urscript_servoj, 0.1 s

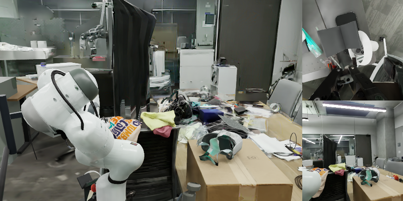R joints 34 -47 44 -168 40 122 56, 84 285 252, -3 0 -100, 23 97 -1, 49. Camera -526 -789 878, 66 71 -26, 73 -68 0
servoj([0.5877, -0.8252, 0.7756, -2.9346, 0.6983, 2.1225, 0.9712])
rq_move(99)

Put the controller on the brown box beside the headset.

servoj([0.5856, -0.8174, 0.7863, -2.9454, 0.7044, 2.1626, 0.9576])
